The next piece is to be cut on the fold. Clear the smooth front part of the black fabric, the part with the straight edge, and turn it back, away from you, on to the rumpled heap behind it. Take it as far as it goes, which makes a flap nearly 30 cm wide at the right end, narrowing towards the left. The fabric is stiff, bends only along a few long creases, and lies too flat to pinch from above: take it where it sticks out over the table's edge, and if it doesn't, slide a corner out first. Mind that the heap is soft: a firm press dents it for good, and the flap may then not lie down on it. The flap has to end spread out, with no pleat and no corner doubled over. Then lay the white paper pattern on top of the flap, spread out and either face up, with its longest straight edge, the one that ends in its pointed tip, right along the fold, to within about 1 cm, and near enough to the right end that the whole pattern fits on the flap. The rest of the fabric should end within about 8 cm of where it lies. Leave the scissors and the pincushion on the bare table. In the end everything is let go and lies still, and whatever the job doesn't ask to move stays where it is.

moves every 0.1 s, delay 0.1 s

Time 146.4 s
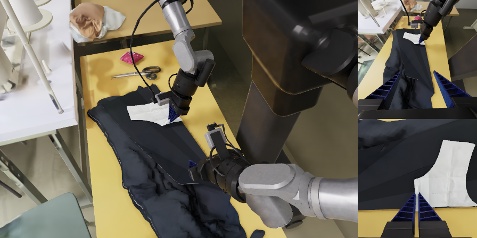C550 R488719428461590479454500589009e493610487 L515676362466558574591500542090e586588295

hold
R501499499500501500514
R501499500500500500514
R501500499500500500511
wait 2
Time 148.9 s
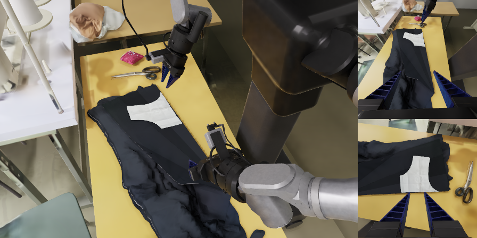C550 R483689450460590480454500589040e505582514 L515676362466558574591500542090e586588295

hold
hold
hold
hold
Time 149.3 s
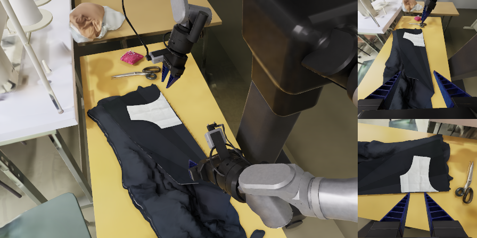C550 R483688450460590480454500589040e505582514 L515676362466558574591500542090e586588295

hold
hold
hold
hold
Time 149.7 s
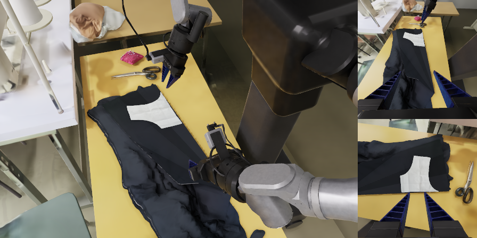C550 R483688450461590480454500589040e505582514 L515676362466558574591500542090e586588295

hold
hold
hold
hold
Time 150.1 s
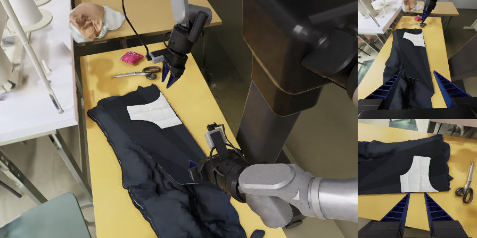C550 R483688450461590480454500589040e505582514 L515676362466558574591500542090e586588295

done
